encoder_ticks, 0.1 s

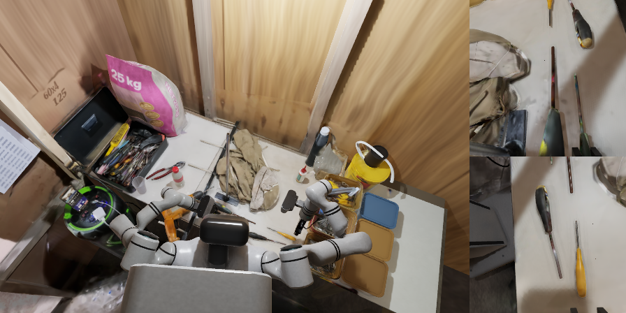R joints 24 72 -94 -106 -101 -115 148, 209 -317 134, -16 5 -99, 91 -37 -17, 27. L joints -22 -100 118 92 116 65 -102, 287 52 21, 9 -55 -83, -91 30 -30, 16. Camera -180 -49 1373, 51 3 -86, 8 -100 2
2318,2866,982,847,897,739,3730,27,1793,914,3387,3098,3364,2787,886,16

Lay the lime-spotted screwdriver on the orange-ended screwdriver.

2318,2866,982,847,897,739,3730,27,1793,914,3387,3098,3364,2787,886,0
